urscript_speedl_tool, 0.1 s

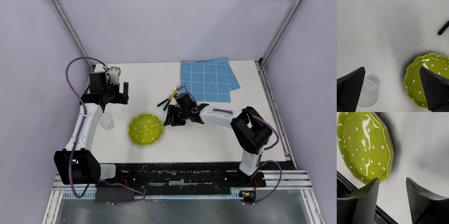R -22 891 442, -61 74 28, 79 57 22, 47. L -271 747 525, 12 68 73, 98 2 -19, 89. Camera 955, -3 87 50, 100 3 0

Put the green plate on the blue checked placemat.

speedl(in_tool([-0.006, 0.002, -0.001, 0.00, 0.00, 0.00]), a=5) # right
rq_move(123) # right
speedl(in_tool([0.000, 0.000, 0.000, 0.00, 0.00, 0.00]), a=5) # left
rq_move(0) # left
